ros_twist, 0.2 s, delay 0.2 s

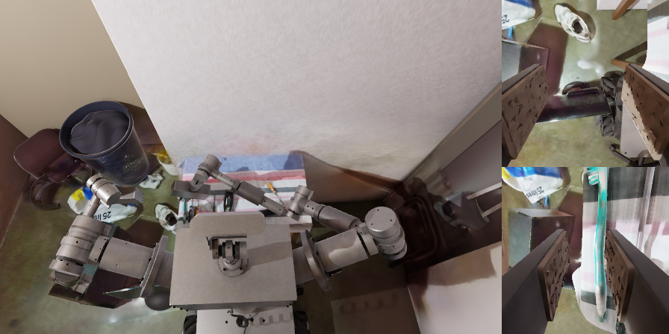R 337 250 59, 12 42 -90, 1 -91 -42, 24. L 286 443 143, 17 0 -99, -2 -100 0, 50. Camera -191 -49 1241, 50 -1 -87, -3 -100 -1

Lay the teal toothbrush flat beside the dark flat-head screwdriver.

right_twist: {linear: {x: 0.099, y: -0.226, z: 0.070}, angular: {x: -0.11, y: 0.00, z: 0.03}}
right_gripper: {position: 0.034}
left_twist: {linear: {x: 0.000, y: 0.000, z: 0.000}, angular: {x: 0.00, y: 0.00, z: 0.00}}
left_gripper: {position: 0.049}
